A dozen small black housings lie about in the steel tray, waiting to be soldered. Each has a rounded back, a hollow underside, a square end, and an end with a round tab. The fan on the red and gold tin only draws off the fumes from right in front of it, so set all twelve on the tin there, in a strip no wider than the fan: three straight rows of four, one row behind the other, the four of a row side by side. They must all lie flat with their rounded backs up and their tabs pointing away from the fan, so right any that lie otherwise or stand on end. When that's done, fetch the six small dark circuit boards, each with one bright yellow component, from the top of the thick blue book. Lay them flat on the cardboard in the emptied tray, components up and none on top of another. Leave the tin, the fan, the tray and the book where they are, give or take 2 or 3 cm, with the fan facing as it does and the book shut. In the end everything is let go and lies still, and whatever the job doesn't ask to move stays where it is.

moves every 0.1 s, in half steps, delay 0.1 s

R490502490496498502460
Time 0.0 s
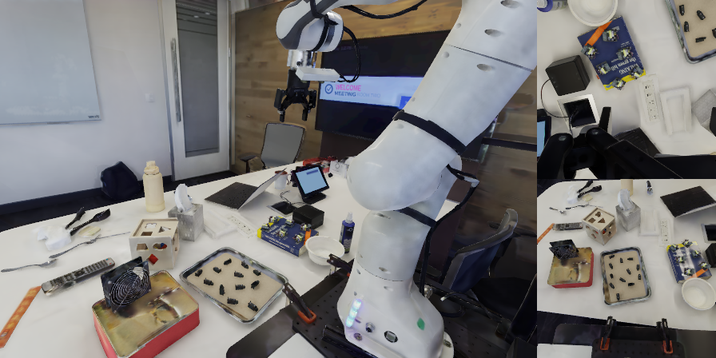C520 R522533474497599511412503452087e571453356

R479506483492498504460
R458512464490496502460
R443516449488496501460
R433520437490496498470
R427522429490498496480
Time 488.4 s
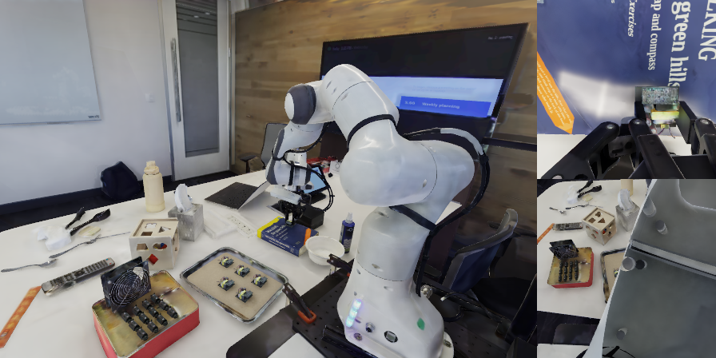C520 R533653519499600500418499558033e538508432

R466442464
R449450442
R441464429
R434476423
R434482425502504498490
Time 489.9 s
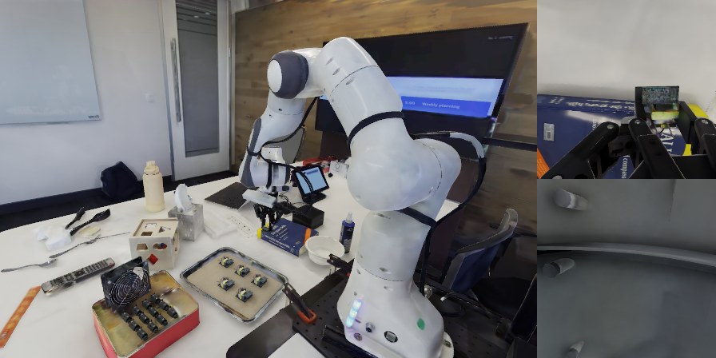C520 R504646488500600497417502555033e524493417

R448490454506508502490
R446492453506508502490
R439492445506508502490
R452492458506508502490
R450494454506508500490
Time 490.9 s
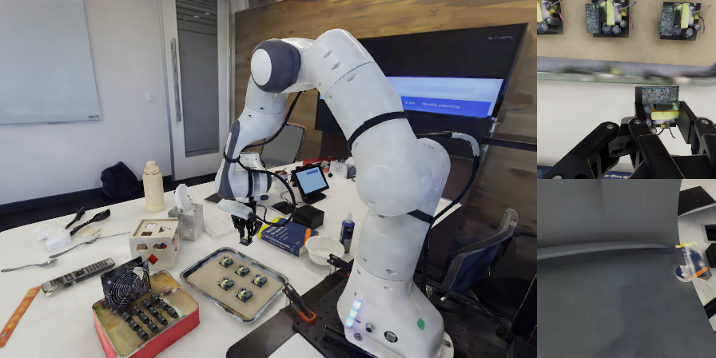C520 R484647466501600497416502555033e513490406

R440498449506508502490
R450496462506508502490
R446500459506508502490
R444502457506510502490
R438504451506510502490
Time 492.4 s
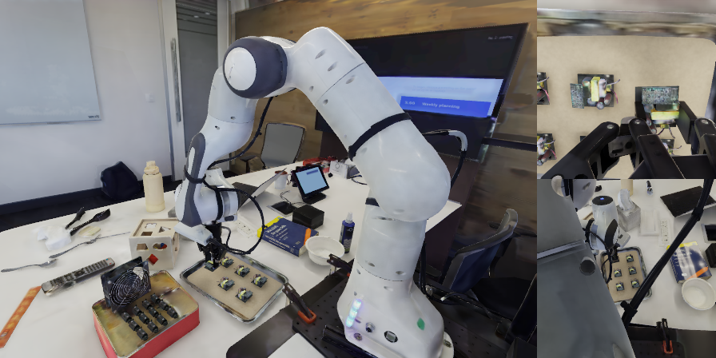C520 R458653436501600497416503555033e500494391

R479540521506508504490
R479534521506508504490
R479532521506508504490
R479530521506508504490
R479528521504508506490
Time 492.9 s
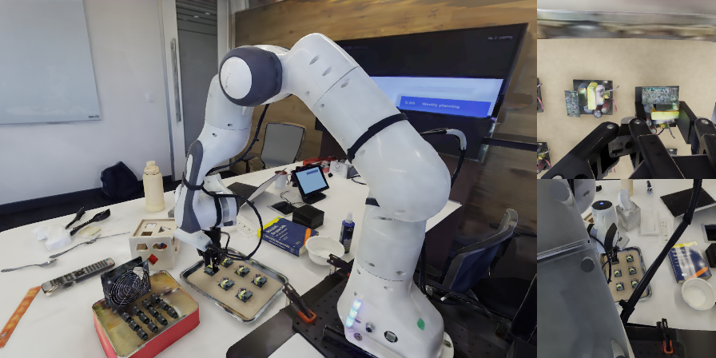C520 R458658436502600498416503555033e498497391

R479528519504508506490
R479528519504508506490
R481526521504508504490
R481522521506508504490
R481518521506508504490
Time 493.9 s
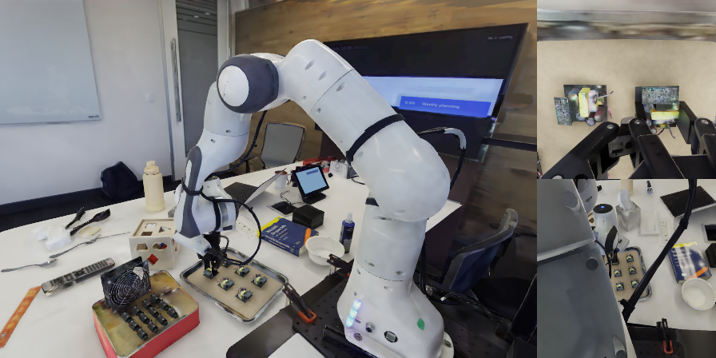C520 R457661437501600499418501557033e497501393

R490510510
R494506506
R498502502
hold
R500496498
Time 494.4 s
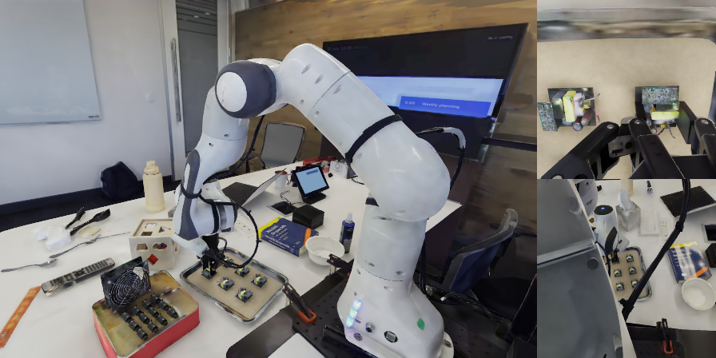C520 R455663439500600500419500558033e496503393

R500496498
R502496498
R502496498
R502496498
R502496498
R502496498
R502496498
R502496498
R502496498
R502496498
R502496498
R502496498
R502496498
R504498498
R504498498
R504500498
R504500498
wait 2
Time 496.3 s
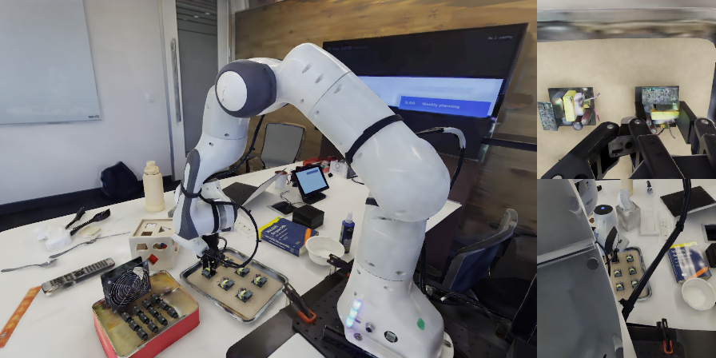C520 R456662439500600500419500558033e496502393

hold
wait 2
R500500500500498500518
R500500500500498500518
R500500500500498500518
R500500500500498500511
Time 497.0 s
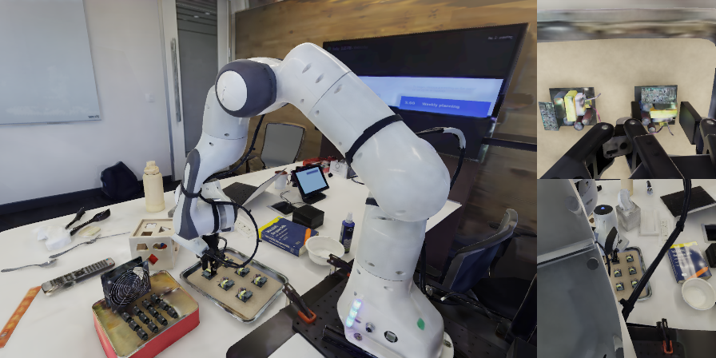C520 R455662439499600500419500558049e496502393

hold
hold
hold
hold
hold
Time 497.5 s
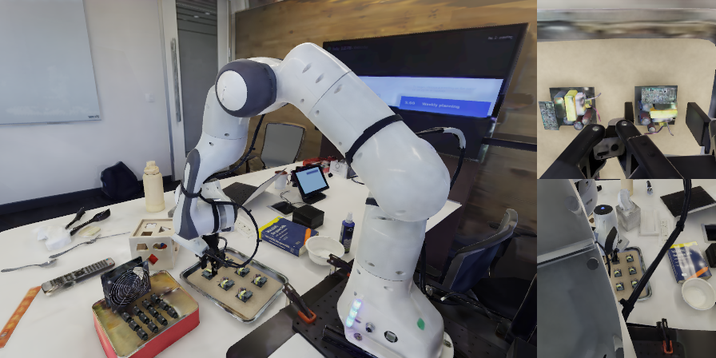C520 R456662439499600500418500558051e496501393

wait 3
R500490500
R500480500
R500456500500498500500
R502434500500496500500
R506410502500480498500
R514394505500464496500
R527380513500454496500
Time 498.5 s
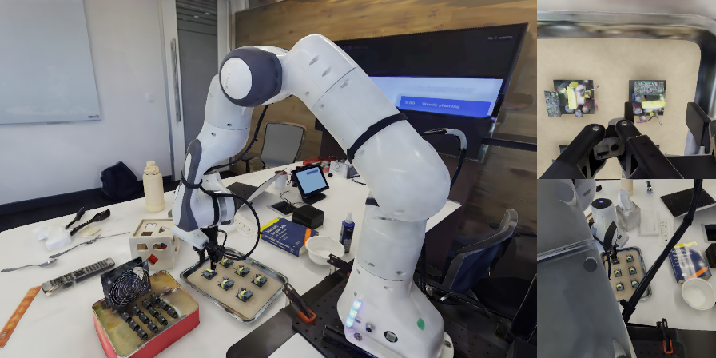C520 R454652439498600500414498551051e500494391

R537374520500450496500
R551376530500448496500
R560382539498448496500
R572392549498448496500
R577402558498448498500
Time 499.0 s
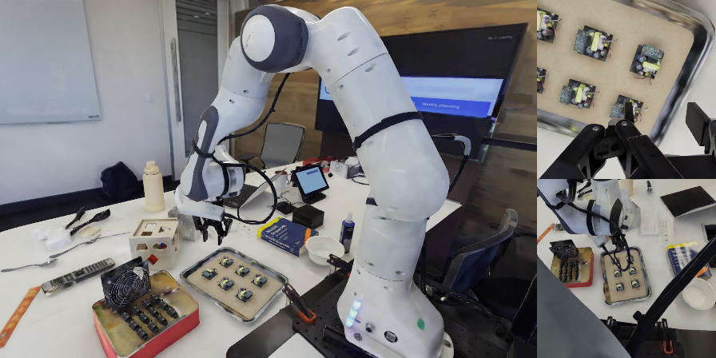C520 R460631445499600500402499520051e511479390

R579418560500450498500
R573436557500454498500
R560452545500462498500
R548468538500466498500
R537480530498468498500
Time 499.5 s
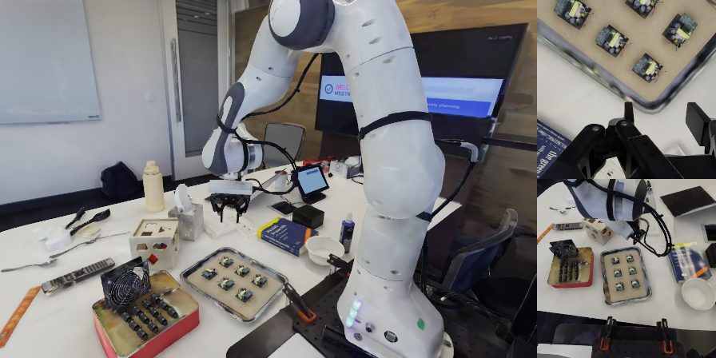C520 R473619456499600500400499492051e523471392

R529486525498472498500
R523490523498476498500
R517492519500482498500
R513496517500482498500
R511498516500480500500
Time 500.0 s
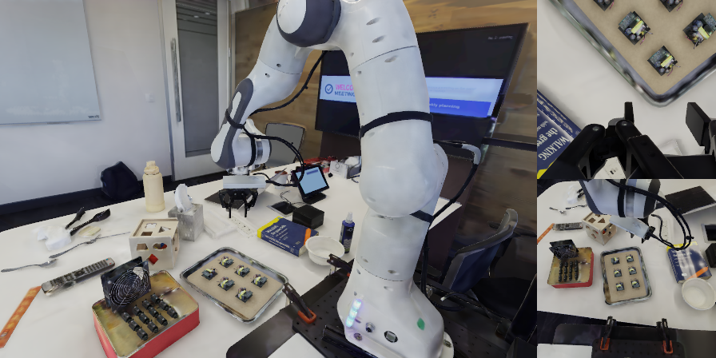C520 R478617460500600500403500477051e527470393

R511500516500478500500
R511502518500476500500
R511502518500480498500
R505500514500486498500
R500500510500492500500
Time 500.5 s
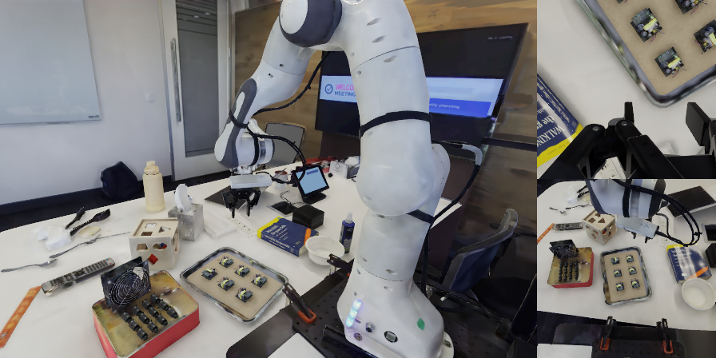C520 R481618462500600500406500465051e528470395

R496500506
R496500506
R496500506
R496500508
R496500508
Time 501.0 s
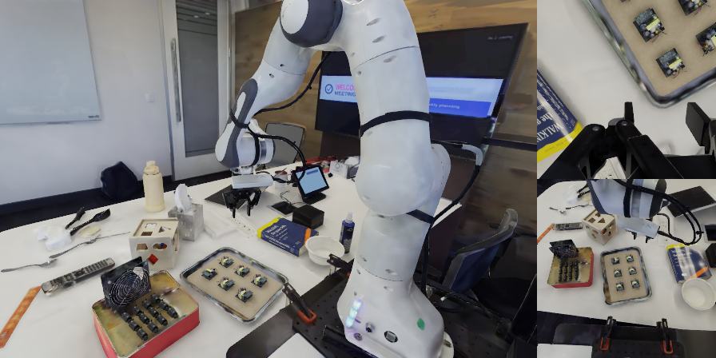C520 R481618462499600499407499463051e528470395

R496500508
R496500508
R496500506
R496502504
hold
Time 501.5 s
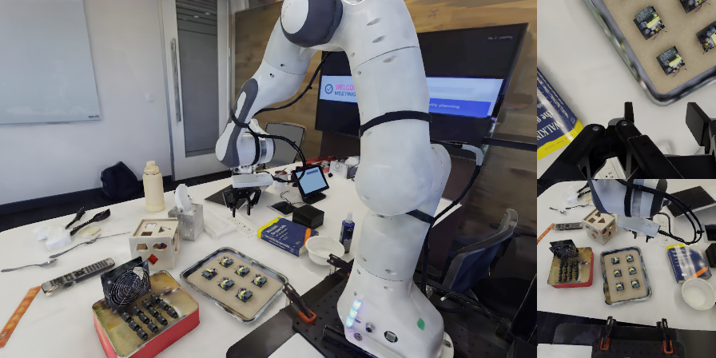C520 R480617463499600500407499463051e528470395

hold
hold
R500504500
R500504500
hold
hold
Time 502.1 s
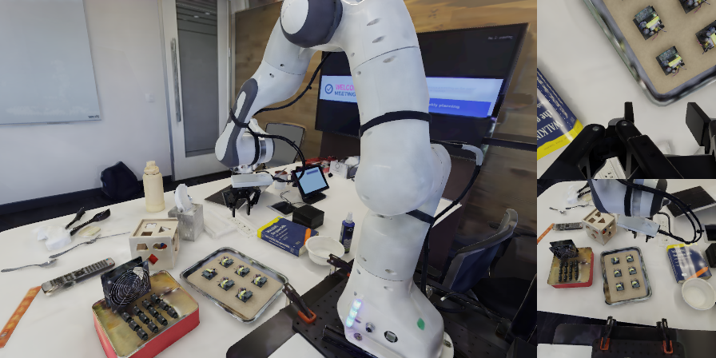C520 R480617463499600500407499463051e528470395

hold
hold
hold
hold
hold
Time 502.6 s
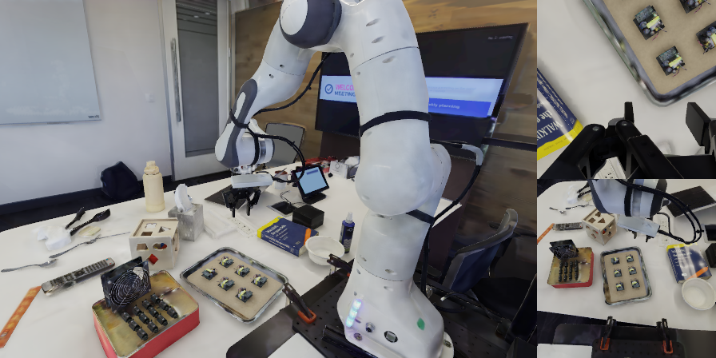C520 R480618463499600500407499463051e528470396

hold
hold
hold
hold
hold
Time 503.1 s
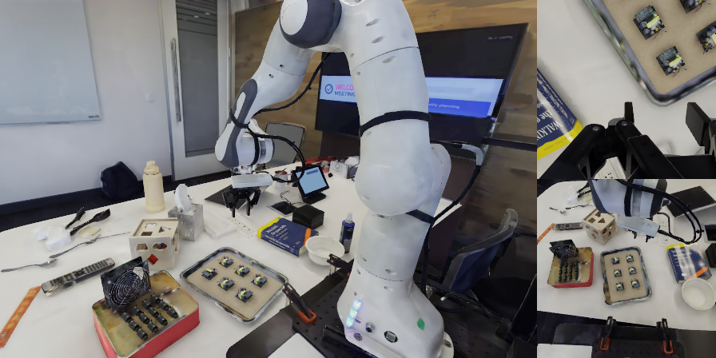C520 R480618463499600500407499463051e528470396

hold
hold
hold
hold
hold
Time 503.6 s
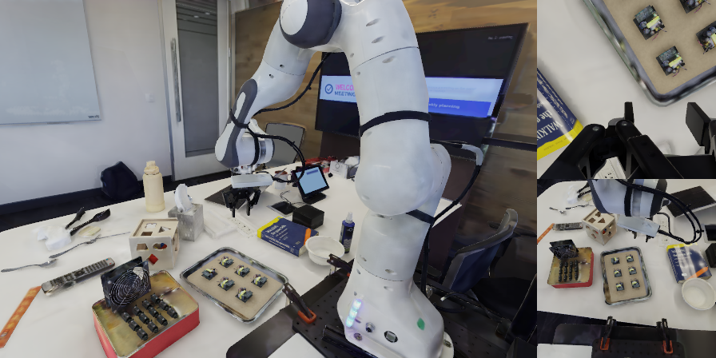C520 R480618463499600500407499463051e528470396

done
